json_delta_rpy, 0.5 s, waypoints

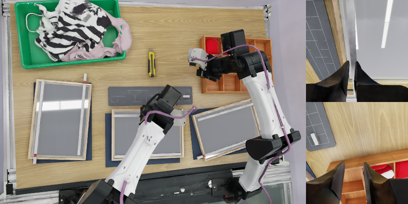R 475 -141 92, 9 40 -91, 99 -16 3, 33. L 306 82 59, 1 -18 -98, -100 1 -1, 9. Camera 304 199 864, 7 -18 -98, -2 -98 18

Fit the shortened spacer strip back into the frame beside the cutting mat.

{"right": {"position": {"x": -3.5, "y": 0.1, "z": -1.2}, "rotation": {"roll": -0.2, "pitch": 1.1, "yaw": 0.3}, "grip": 0.34}, "left": {"rotation": {"roll": -0.3, "pitch": 0.4, "yaw": 0.3}, "grip": 0.00}}
